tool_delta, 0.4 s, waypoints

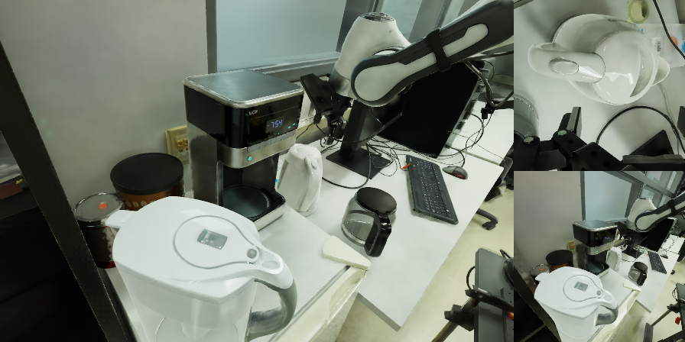R 225 343 751, -9 95 30, -28 -31 91, 87. Camera 653, 4 55 83, 100 -7 0

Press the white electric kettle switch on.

done
